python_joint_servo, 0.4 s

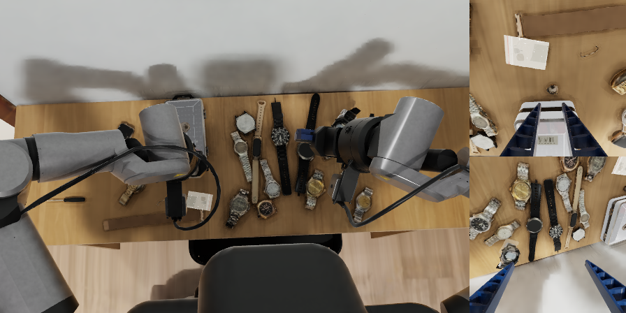R joints -56 -82 45 -128 101 -71 -20, 369 -181 176, 28 22 -93, 8 96 26, 100. L joints -92 52 -97 -107 -96 -61 13, 348 118 48, 2 0 -100, 1 100 0, 29. Camera 132 8 1050, 23 -1 -97, -5 -100 0
right.servo_j([-0.984, -1.423, 0.784, -2.239, 1.757, -1.238, -0.348])
right.gripper.move(0.100)
left.servo_j([-1.603, 0.906, -1.697, -1.867, -1.671, -1.066, 0.223])
left.gripper.move(0.029)

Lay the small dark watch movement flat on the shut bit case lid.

right.gripper.move(0.101)
left.servo_j([-1.538, 0.851, -1.736, -1.814, -1.729, -1.021, 0.210])
